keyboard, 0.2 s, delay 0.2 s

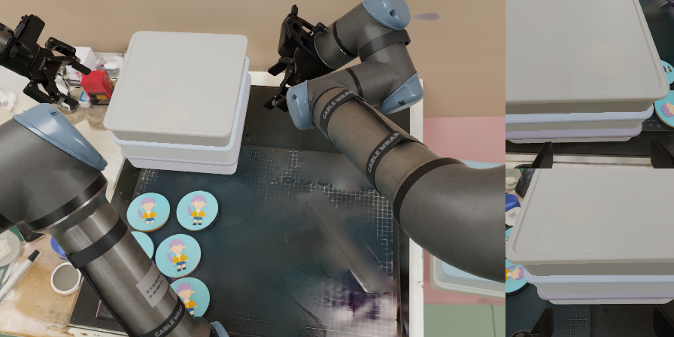R -31 782 641, -69 72 9, 13 0 99, 87. L -435 778 668, 68 72 -9, -14 0 -99, 87. Camera 987, -7 86 50, 100 8 0

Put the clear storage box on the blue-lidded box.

L> x1
